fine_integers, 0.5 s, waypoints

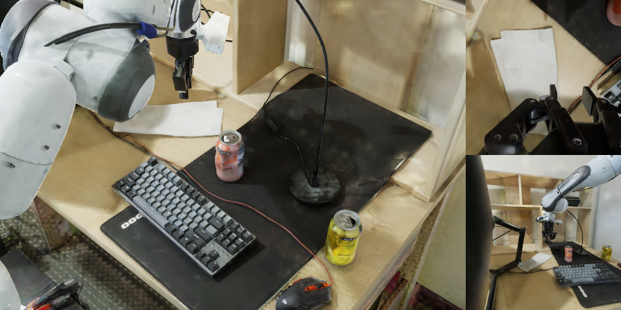R 676 248 165, 2 1 -100, -83 -56 -2, 40. Camera -80 -572 995, 54 48 -69, 66 -75 0
67596,24762,16506,-27650,14611,-153,3986

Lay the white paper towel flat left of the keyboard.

68074,27179,15485,-28676,12814,72,4003
